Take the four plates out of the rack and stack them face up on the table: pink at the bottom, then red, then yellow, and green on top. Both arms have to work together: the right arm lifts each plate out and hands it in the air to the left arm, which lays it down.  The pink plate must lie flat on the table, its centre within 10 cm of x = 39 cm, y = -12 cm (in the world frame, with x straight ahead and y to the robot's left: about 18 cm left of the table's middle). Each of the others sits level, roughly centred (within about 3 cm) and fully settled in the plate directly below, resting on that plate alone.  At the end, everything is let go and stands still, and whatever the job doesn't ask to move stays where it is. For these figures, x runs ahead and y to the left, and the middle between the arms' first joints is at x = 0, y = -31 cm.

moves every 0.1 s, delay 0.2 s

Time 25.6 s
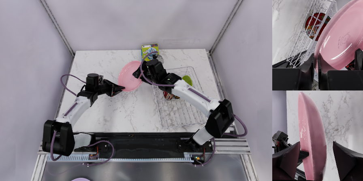C560 R495678381459559569579561494063 L472692370573546551518416550006

R516468465 L484501502500501507496
R515467468 L480503503499500509496
R521475472500501498500 L470505504498500514496
R527486477498501494500 L462508502497501519496
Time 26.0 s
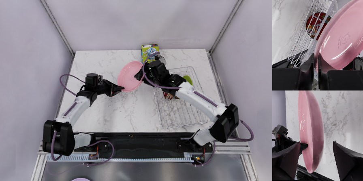C560 R499673374459560569580560496063 L470692370572547550520416551006

R523493483497501494500 L466509500497501517496
R530497491497499490481 L463513498496502520496
R537500499497498487481 L461517495494502522496
R535500502498497487486 L463516496494501521496
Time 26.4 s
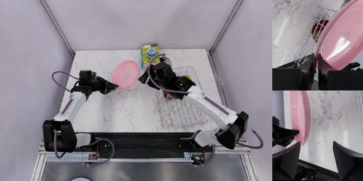C560 R505671367461564567583556494060 L461691372566555551529419551006

R537500504497495486500 L460515497494500522496
R536502503497493485500 L460515495494501522496
R535501504497493486500 L462514494493501522496
R538506506496492484500 L463519495493501521496
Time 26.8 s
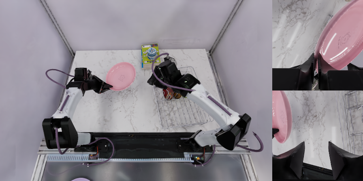C560 R516675367471572563590543492045 L452694374556566550542425552006

R538509506495491483500 L466524493493501519496
R535509507495492484500 L470525492493501517496
R536512507494492483500 L475532492494500514496
R537513507494491482500 L481538493495500512496
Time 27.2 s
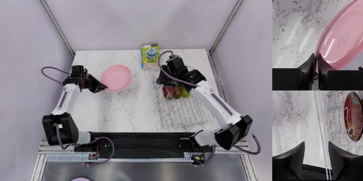C560 R528678369480579558596528494045 L444698375546575548553434554006

R536511507495492483500 L485542493495500509496
R535510508495492484500 L489545492495500507496
R532508508496492485500 L490541493496500506496
R529506509496493486500 L491533494498499505496
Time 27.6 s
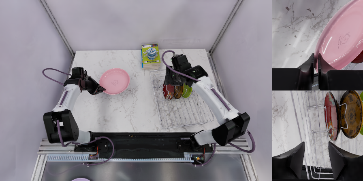C560 R539684371491586551599512497045 L441706374540579546558439554006

R525504508497494488500 L492527496498499505496
R518500508499496491500 L492521496498499504496
R516498507500497492500 L493517495497499504496
R515497508500498493500 L493514493497499504496
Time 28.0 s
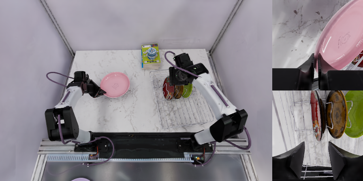C560 R547689372499589546600500503045 L440714374539580545559440554006

R515498508500499494500 L494512491496499504496
R515498508500499494500 L494513490495499504496
R513498508500499494500 L494513490495499504496
R513498508500499494500 L495511490495499503496
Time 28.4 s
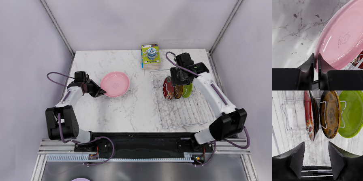C560 R550690372503590544600494506045 L440715375539579547559440553006

R513499508500499494500 L496508492496500502496
R511497507500500496500 L498505494497500501496
R508496506501500497500 L499503495
R505495506 L501502496
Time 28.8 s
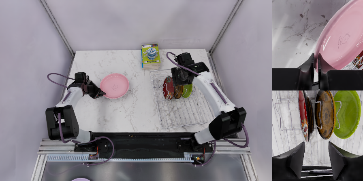C560 R553691373506590543599490507045 L439717374536581545560442555006

R504495506 L501501497
R504495506
R504495506
R503495505
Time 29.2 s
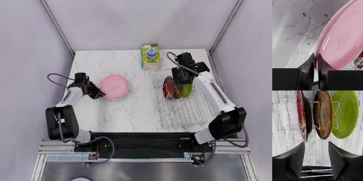C560 R554691373506590543599489508045 L438718373536582544561444556006

R502496504
R501498501
R501499500
hold
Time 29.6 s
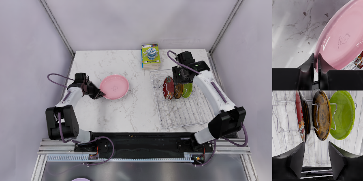C560 R554690374507589544599488507045 L439718373536583543561444556006

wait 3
R492503502 L499508501
R484506504500499501500 L499516502
R479516507 L498528502500500501496
R475524509 L498534503
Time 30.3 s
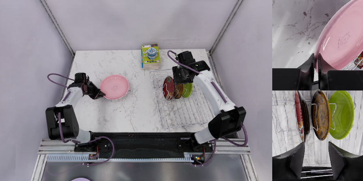C560 R555690374508590544599488507045 L438719373536583543561444557006

R480534512502499503500 L498530506503500502496
R487546511 L498524509505500502496
R492539508 L497512512506500502496
R493536511 L497507512507500502496
